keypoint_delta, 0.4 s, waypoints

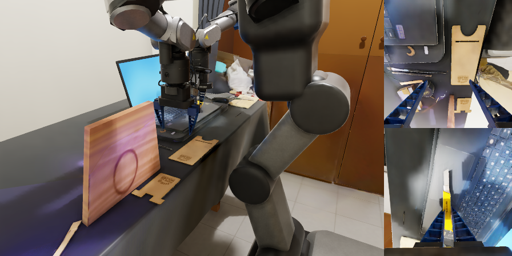R 26 339 1086, 1 100 0, -98 1 22, 14. L -53 323 777, 0 100 1, 88 0 -48, 100. Camera 402, 0 38 92, 100 0 0

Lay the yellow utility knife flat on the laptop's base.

R499499499489500503508500498 L561535497495500500503500497
